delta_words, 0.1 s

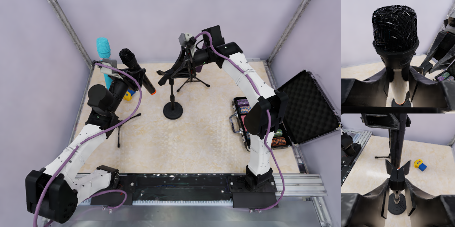R -11 547 495, -97 18 -18, -18 -1 98, 26. L -143 508 479, 44 -20 88, 84 -25 -48, 36. Camera 862, -3 87 49, 100 4 0

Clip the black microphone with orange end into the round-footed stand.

R left 1 down 6 near 1 tipnear 1 tipright 1 close 12 L up 15 near 2 tipaway 3 tipright 1 close 11
